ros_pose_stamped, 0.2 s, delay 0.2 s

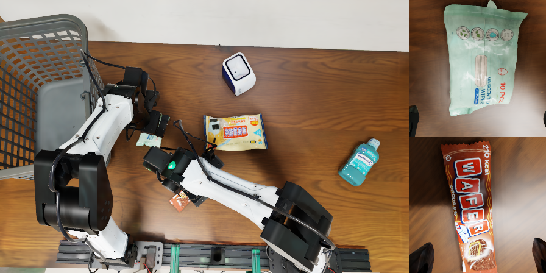R 196 65 71, 7 -11 -99, -71 -70 3, 76. L 368 221 87, 12 -2 -99, -18 -98 0, 96. Camera 69 44 819, 35 0 -94, 3 -100 1
right_pose: {position: {x: 0.1963, y: 0.0654, z: 0.0714}, orientation: {x: 0.921, y: -0.383, z: 0.055, w: 0.038}}
right_gripper: {position: 0.0761}
left_pose: {position: {x: 0.3677, y: 0.2214, z: 0.0873}, orientation: {x: 0.994, y: -0.092, z: 0.062, w: 0.004}}
left_gripper: {position: 0.0957}

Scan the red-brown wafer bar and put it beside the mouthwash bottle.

right_pose: {position: {x: 0.1943, y: 0.0737, z: 0.0737}, orientation: {x: 0.920, y: -0.386, z: 0.063, w: 0.032}}
right_gripper: {position: 0.0757}
left_pose: {position: {x: 0.3601, y: 0.2284, z: 0.0777}, orientation: {x: 0.995, y: -0.084, z: 0.046, w: 0.001}}
left_gripper: {position: 0.0962}
